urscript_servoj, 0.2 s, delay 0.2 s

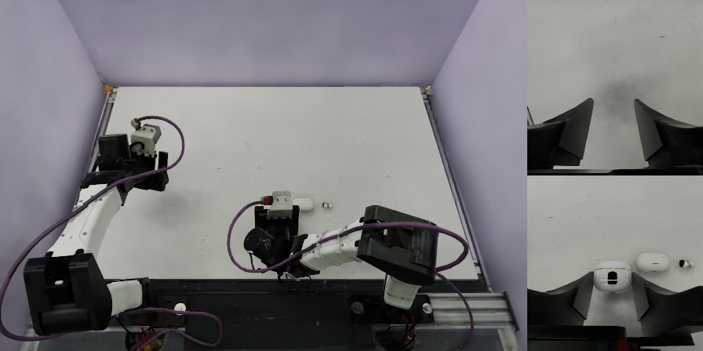R joints 71 101 41 15 65 41, 245 -22 67, 96 1 -29, 1 -100 0, 54. L joints 4 72 47 -23 13 13, 326 301 132, 68 -17 -71, -24 -97 1, 60. Camera -169 6 949, 52 0 -86, -1 -100 -1
servoj([1.2467, 1.7586, 0.7077, 0.2675, 1.1378, 0.7197]) # right
rq_move(96) # right
servoj([0.0776, 1.2489, 0.8282, -0.4062, 0.2305, 0.2223]) # left
rq_move(78) # left

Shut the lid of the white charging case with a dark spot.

servoj([1.1337, 1.8944, 0.7094, 0.5525, 1.0482, 0.5499]) # right
rq_move(218) # right
rq_move(77) # left
